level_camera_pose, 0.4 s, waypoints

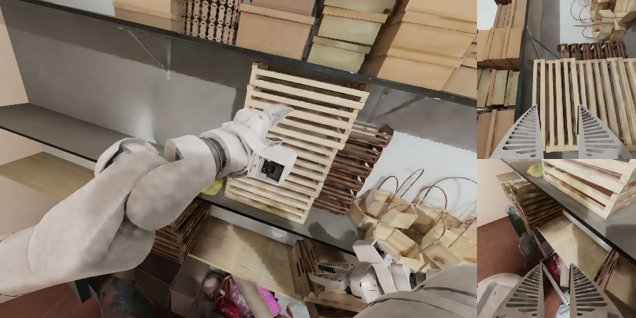R 356 528 357, -42 74 52, 78 1 63, 48. L 130 123 435, 59 -3 80, 0 100 4, 70. Base. Head -29 31. Camera 925, 9 47 88, 98 -20 0
R589632339458574552578501563048 L532531359559497580500600504070 B500500500 E500500

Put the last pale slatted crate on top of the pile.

done
